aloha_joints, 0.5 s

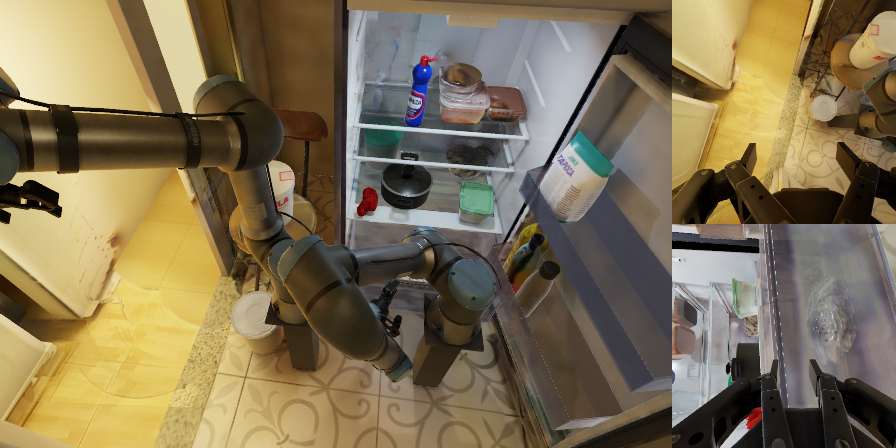R joints 40 -150 -142 -55 68 264, 175 -73 217, 88 -44 -21, -18 9 -98, 36. L joints 45 -92 -62 -128 75 120, -150 662 848, 32 5 -95, 27 -96 4, 88. Camera -538 38 1384, 64 9 -77, 14 -99 0
[0.784, -1.603, -1.084, -2.232, 1.305, 2.094, 1.00, 0.705, -2.622, -2.475, -0.966, 1.182, 4.613, 0.41]

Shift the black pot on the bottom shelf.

[0.784, -1.603, -1.084, -2.232, 1.305, 2.094, 1.00, 0.692, -2.453, -2.502, -1.043, 1.218, 4.534, 0.41]
